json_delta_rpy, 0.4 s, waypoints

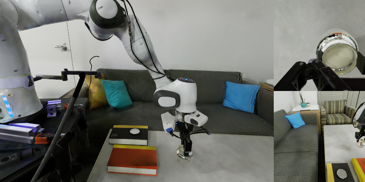R 667 4 121, 7 -2 -100, 17 98 -1, 60. Camera 383 -563 617, 9 94 -32, 100 -10 0

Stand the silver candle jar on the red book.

{"arm": {"position": {"x": -141.9, "y": 43.0, "z": 6.2}, "rotation": {"roll": 0.2, "pitch": -0.3, "yaw": -0.2}, "grip": 0.21}}
